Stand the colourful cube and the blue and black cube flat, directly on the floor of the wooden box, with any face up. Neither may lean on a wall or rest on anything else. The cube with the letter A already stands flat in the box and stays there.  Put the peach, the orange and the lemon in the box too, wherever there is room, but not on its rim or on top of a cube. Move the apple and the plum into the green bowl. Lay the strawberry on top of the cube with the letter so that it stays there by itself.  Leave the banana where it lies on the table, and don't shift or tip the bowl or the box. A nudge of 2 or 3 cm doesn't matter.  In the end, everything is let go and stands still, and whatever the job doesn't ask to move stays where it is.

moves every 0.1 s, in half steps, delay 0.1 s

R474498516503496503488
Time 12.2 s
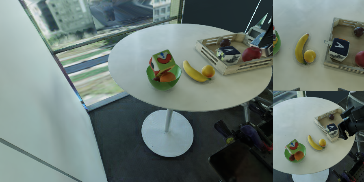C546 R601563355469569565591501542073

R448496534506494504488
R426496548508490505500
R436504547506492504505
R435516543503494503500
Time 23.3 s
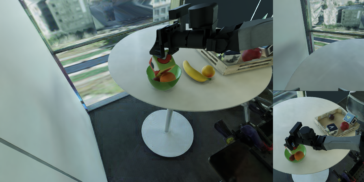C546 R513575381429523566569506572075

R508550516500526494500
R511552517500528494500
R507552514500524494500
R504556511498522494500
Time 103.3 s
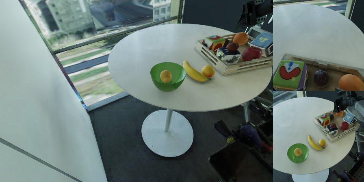C546 R627584433460559570590510542063

R499484504
R499482504
R501484504
R497512516
R495540527504502501500
R493554528
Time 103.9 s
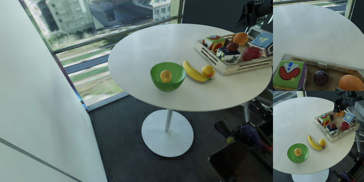C546 R627584435460557572590509543063

R490584525496502501500
R487606524490502502500
R490608519487502500500
R489620517485502501500
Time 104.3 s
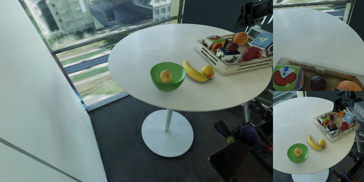C546 R627588438461555574590507543063

R488620513483502500500
R485610512485502501500
R483604511485504501500
R480594509487504500500
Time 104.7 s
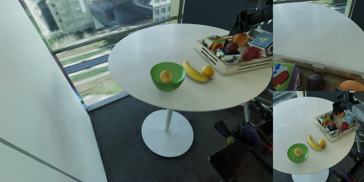C546 R627596440460557572590508543063

R479586507487504500500
R482582504487504500500
R485584501485504501500
R487586500485504501500
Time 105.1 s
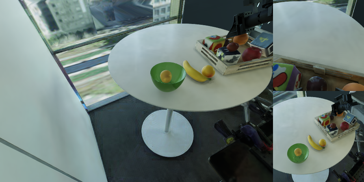C546 R625598441460556572590508544063

R487588500485504499500
R485594501485504499500
R485594499483504500500
R487586498485504499500
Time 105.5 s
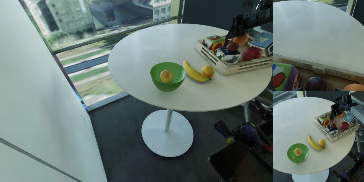C546 R625601442460557572590508544063

R489576498485504501500
R490566497487504500500
R489564498487504500500
R490564497487504500500
R490566497487504500500
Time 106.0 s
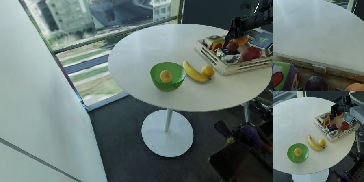C546 R625603442460557571590509544063

R490560497487504500500
R494542496491504499500
R497516499
R503492501
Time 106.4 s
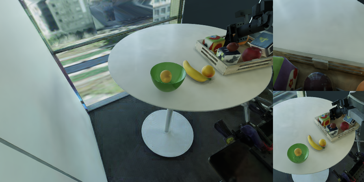C546 R623612441461562568590511542063

R503488501
R503488501
R503488501
R502488499
R502488499
R502488499
R502488499
R502488499
R502490499
R502490499
R500490500
R500490500
R500490500
R500490500
R500490500
R500492500
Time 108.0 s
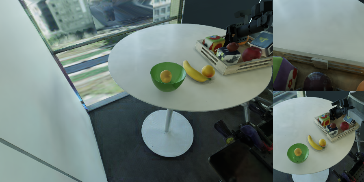C546 R623612441461562569591511541063

R500494500500500500495
R500498500500500500495
R499502498500500500495
R500502500500500500495
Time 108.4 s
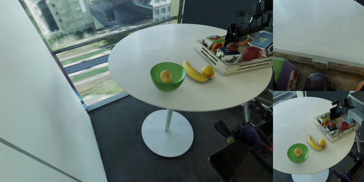C546 R623611441461561569591511541057

R500502500500500500495
R501500502500500500495
R501500502500500500495
R499500503500500500495
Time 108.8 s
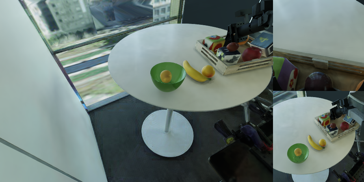C546 R623611441461562569591511541051

R499498503500500500507
hold
hold
hold
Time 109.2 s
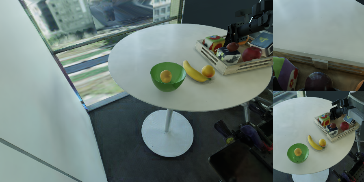C546 R623610441461561569591511541051

hold
R501510497
R501514496
R500514494
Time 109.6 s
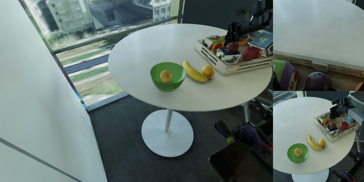C546 R623609442461560570591510541051

R499514496
R501514496
R501512497
R499512498
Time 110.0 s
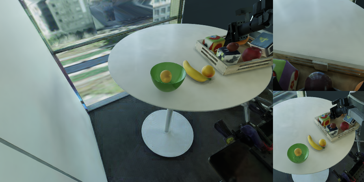C546 R623609441461561569591510541051

R499510498
R499510498
R501510497
R499510498
R499510498
R499510498
R502510499
R502510499
R499510498
R499508498
R499508498
R502508499
R499508498
R500480500504500501500
R499448503511500500500
R499406504518500502500
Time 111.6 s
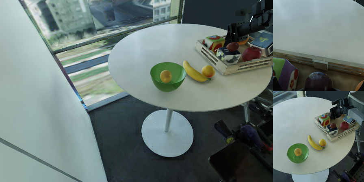C546 R623611441461562568591511541051

R500358506526500501500
R499312504533500503500
R498320507533500503500
R498344505529500502500
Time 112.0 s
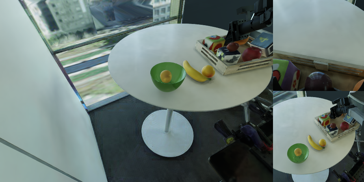C546 R623602441462558572591509541051

R496340501529500502500
R469342492527498503500
R469356492524498502500
R450332484526496501500
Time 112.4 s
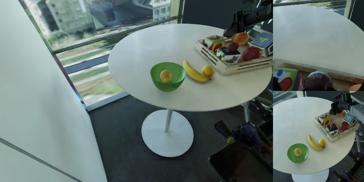C546 R622593441461554575591507541051

R454348485524496502500
R437368478518496502500
R426386472513496502500
R416398467509494501500
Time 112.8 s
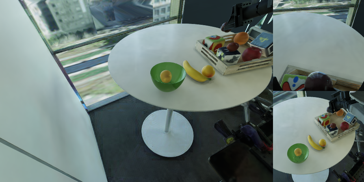C546 R614585439459552575590507544051

R434402471511496502500
R435400466511496502500
R436400464511496502500
R427406456509496501500
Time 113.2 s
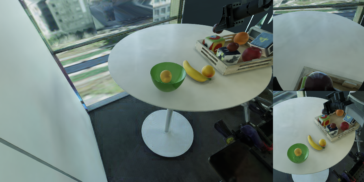C546 R602583436456553573588507547051

R441416462507496502500
R434428454505496502500
R433434450503496501500
R429434445501496502500
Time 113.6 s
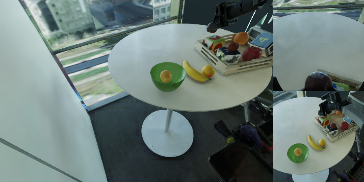C546 R591583431454555570586508550051

R444424457505496502500
R442422451505496502500
R443420448505496502500
R437418444505496502500
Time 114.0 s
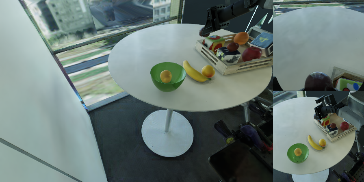C546 R580583425453559566585509553051

R446420451507496502500
R444424446505496502500
R445428441503496503500
R441426436503496501500
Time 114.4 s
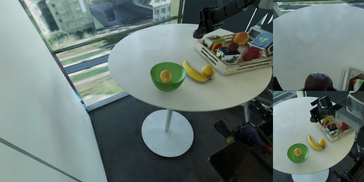C546 R570582419451561563583510555051

R452426445505496502500
R449426442503496503500
R450424439503496503500
R446424432503496503500
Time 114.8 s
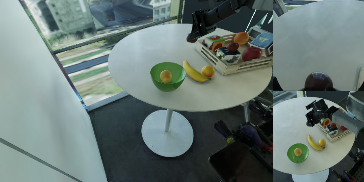C546 R561584411450565558581510558051

R456418444506496504500
R453414440508496505500
R454414438508496505500
R450414431506496504500
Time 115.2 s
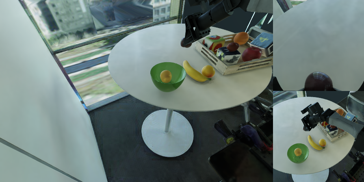C546 R552583403449567554579511560051

R461422440506496504500
R459428434503496503500
R461426433503496503500
R457422428504496505500
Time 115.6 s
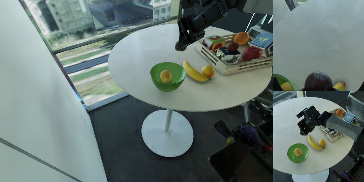C546 R544584393449570550577511563051

R464416441506496506500
R460412438507496508500
R462410435507496508500
R459410428506494506500
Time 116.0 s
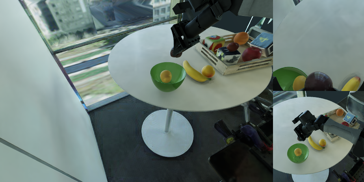C546 R537585384450573545575511565051

R467408439509496507500
R466414436507494508500
R469428432504496505500
R469436426503494503500
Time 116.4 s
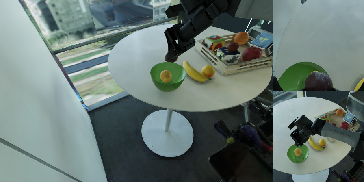C546 R530584374450576542572511568051

R473458431499494498500
R479484442496494495500
R490492461495498493500
R497520480492500490500
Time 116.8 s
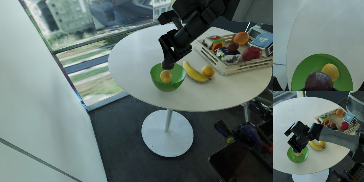C546 R525585363451579537570510571051

R500546489491502486500
R501552491491500486500
R501552491491500486500
R497536492493500492500
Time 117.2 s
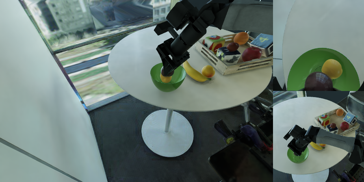C546 R526596363459585532571509570051

R492512496
R490502497500500500500
R490500497500498500500
R490506497
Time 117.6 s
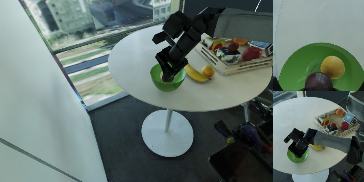C546 R526601363461587530571508569051

R492502496
R492498495500498500500
R492502495
R494506496499498498500
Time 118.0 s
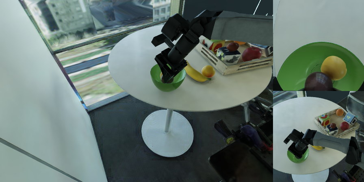C546 R526603363462588529572508569051

R492508496
R492506496499498498500
R492498496
R493488498
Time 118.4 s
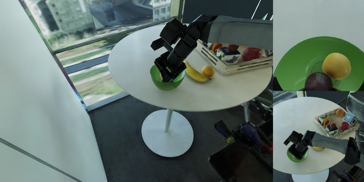C546 R526608362465590527572508569051

R493480498
R491476499
R491476499
R491476499
